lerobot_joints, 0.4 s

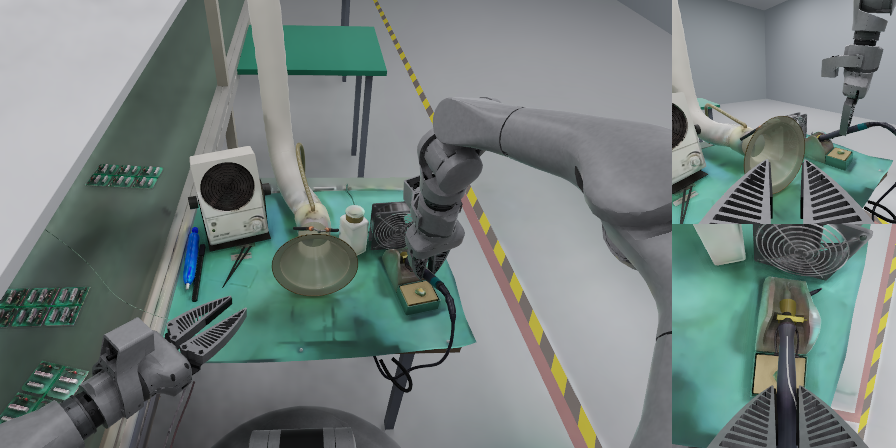R joints 29 -27 -134 -66 137 -63 -21, 617 -254 116, 18 -10 -98, 30 -94 15, 19. L joints 117 15 -16 -138 -17 23 -43, 468 115 192, 74 -65 -14, -66 -75 0, 29. Camera 14 -24 816, 73 -5 -68, -4 -100 3
{"right_j1.pos": 29.0, "right_j2.pos": -27.5, "right_j3.pos": -134.3, "right_j4.pos": -65.5, "right_j5.pos": 136.5, "right_j6.pos": -62.6, "right_j7.pos": -20.6, "right_grip.pos": 16, "left_j1.pos": 116.9, "left_j2.pos": 15.2, "left_j3.pos": -16.5, "left_j4.pos": -137.8, "left_j5.pos": -16.8, "left_j6.pos": 23.2, "left_j7.pos": -43.2, "left_grip.pos": 24}

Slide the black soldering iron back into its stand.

{"right_j1.pos": 28.3, "right_j2.pos": -25.7, "right_j3.pos": -134.6, "right_j4.pos": -62.6, "right_j5.pos": 136.5, "right_j6.pos": -63.4, "right_j7.pos": -19.4, "right_grip.pos": 0, "left_j1.pos": 116.9, "left_j2.pos": 15.2, "left_j3.pos": -16.5, "left_j4.pos": -137.8, "left_j5.pos": -16.8, "left_j6.pos": 23.2, "left_j7.pos": -43.2, "left_grip.pos": 25}
